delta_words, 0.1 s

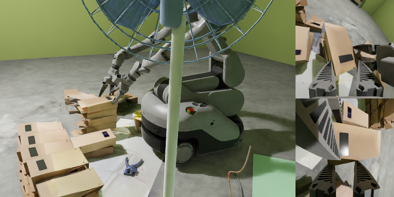R -330 673 1858, -36 91 -19, -81 -41 -43, 82. L -260 644 1791, -62 73 28, -16 -47 87, 101. Camera 936, 0 34 94, 100 0 0

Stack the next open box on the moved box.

R right 1 up 8 near 3 tipaway 0 close 1 L up 9 away 2 tipaway 0 close 1
